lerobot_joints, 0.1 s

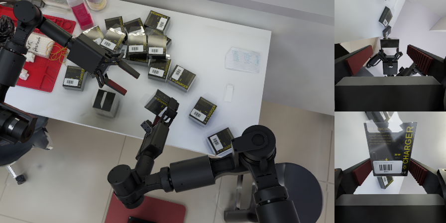R joints -5 91 4 -90 26 107 50, 485 -37 155, 85 -5 -53, 45 -44 77, 74. L joints 25 85 -108 -45 -74 101 -47, 516 88 209, -27 -89 -36, 45 -45 77, 84. Camera 208 -105 1130, 26 6 -96, 23 -97 0
{"right_j1.pos": -5.0, "right_j2.pos": 91.4, "right_j3.pos": 3.9, "right_j4.pos": -90.4, "right_j5.pos": 26.4, "right_j6.pos": 107.5, "right_j7.pos": 50.0, "right_grip.pos": 86, "left_j1.pos": 25.4, "left_j2.pos": 84.5, "left_j3.pos": -107.6, "left_j4.pos": -45.2, "left_j5.pos": -74.0, "left_j6.pos": 100.7, "left_j7.pos": -47.4, "left_grip.pos": 98}

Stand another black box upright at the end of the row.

{"right_j1.pos": -5.0, "right_j2.pos": 91.4, "right_j3.pos": 3.9, "right_j4.pos": -90.4, "right_j5.pos": 26.4, "right_j6.pos": 107.5, "right_j7.pos": 50.0, "right_grip.pos": 80, "left_j1.pos": 25.3, "left_j2.pos": 85.0, "left_j3.pos": -107.4, "left_j4.pos": -45.3, "left_j5.pos": -73.7, "left_j6.pos": 100.6, "left_j7.pos": -47.1, "left_grip.pos": 100}
